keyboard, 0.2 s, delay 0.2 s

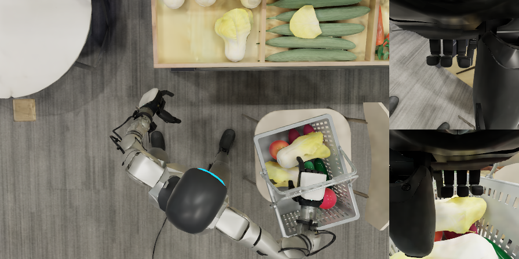R 323 1385 -246, -44 80 41, 18 -37 91, 88, tips -60 57 186, -64 159 191, -53 90 120, -71 98 115, -89 105 108. L -115 1577 -19, 79 61 -7, 26 -43 -86, 107, tips -27 -42 191, -29 -165 198, -30 -90 129, -51 -94 125, -70 -101 123. Camera 1731, -2 100 -7, 100 2 0

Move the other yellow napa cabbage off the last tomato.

R> a2 f1 w2 z8
